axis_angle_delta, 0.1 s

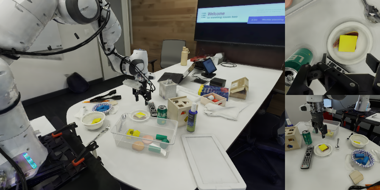R 655 59 127, -1 -1 -100, 0 100 -1, 82. Camera 13 -581 631, 64 63 -44, 69 -72 -2

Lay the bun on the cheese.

position: -4.9 -3.4 1.1; rotation: 0.04 0.38 0.92 4.8; gripper: 8.2
